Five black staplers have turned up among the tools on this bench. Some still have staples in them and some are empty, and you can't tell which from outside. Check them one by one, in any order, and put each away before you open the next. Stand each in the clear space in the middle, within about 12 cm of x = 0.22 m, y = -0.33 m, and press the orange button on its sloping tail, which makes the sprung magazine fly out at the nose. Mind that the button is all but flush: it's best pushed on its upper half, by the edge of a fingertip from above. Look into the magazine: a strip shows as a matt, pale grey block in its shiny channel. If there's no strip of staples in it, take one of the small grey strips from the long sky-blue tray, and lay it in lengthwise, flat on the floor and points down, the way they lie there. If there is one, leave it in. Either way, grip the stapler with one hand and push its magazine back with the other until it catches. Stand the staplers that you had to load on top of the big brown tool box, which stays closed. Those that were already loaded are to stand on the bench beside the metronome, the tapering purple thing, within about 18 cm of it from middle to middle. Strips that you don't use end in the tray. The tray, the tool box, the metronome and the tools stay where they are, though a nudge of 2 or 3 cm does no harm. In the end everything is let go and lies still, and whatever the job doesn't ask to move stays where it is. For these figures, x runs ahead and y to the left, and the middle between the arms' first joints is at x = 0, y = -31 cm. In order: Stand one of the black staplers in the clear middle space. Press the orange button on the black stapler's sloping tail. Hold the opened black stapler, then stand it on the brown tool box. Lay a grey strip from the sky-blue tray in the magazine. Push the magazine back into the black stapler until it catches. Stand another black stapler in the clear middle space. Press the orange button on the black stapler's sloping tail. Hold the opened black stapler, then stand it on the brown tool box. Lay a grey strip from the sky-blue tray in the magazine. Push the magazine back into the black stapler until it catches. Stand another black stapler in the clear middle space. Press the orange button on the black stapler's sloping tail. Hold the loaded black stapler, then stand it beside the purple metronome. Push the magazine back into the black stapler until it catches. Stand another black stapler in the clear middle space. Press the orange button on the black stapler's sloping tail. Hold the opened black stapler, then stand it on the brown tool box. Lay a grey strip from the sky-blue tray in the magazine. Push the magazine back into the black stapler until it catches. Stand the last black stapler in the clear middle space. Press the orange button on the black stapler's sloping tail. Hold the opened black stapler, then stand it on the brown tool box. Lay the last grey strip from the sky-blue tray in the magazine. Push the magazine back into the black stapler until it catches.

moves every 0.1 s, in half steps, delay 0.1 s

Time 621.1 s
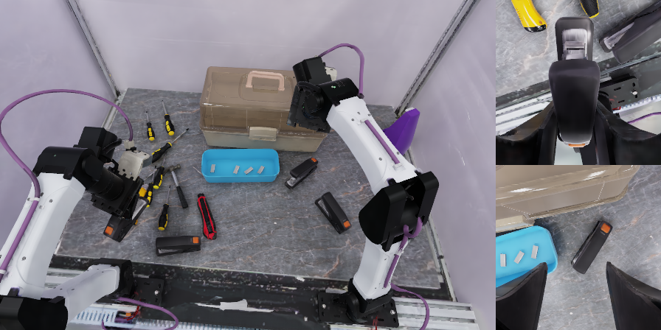C556 R545656389514578560597502474060 L429669326513597520590497457029

R492540466478508501500 L562480496506484504490
R490538465478508501500 L564480498508488505490
R485542461474508502500 L574482501508490503490
R483548457472508504500 L575486507508488503490
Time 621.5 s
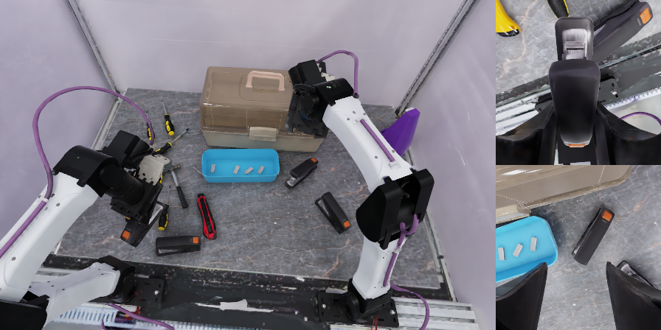C556 R543659386515582555596502471060 L440669323512598518589497455029

R485548461472508504500 L571486511510488501490
R487544459474508504500 L579488515514488499490
R487542459474508504500 L583488518516488497490
R485544457474508504500 L593490518516492497490
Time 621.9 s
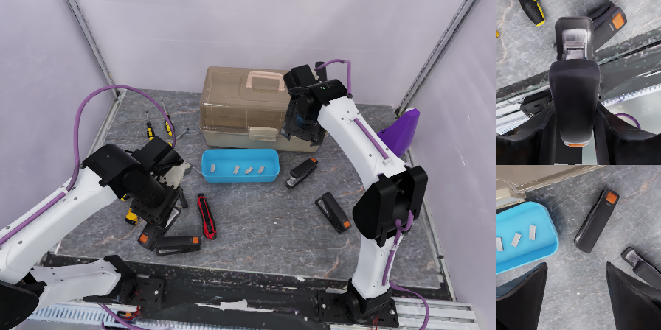C556 R541663382515587547594502467060 L450670321510598515589498454029

R489540463476506502500 L578488521516490495490
R489542463474506502500 L578494523516490495490
R491546460474506502500 L582496523516492495490
R489548457472506502500 L596500522516496495490
